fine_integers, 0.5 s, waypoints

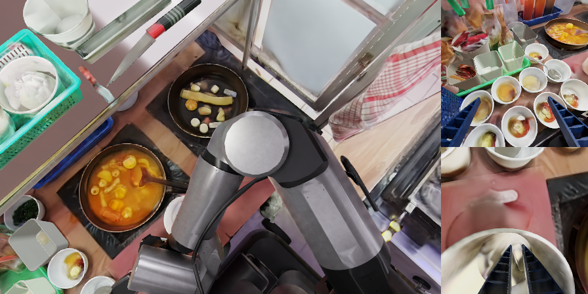R 281 44 22, 19 29 -94, 97 -20 13, 14. L 244 403 179, 73 -34 -59, -42 -91 0, 101. Camera 245 -159 721, 16 -17 -97, -72 -69 0
28106,4427,2229,-23076,-19128,-5037,1430,24358,40295,17859,25736,-5732,13154,10100

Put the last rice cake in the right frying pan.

26626,2942,8537,-23151,-19045,-4987,844,24358,40295,17859,25736,-5732,13154,10100
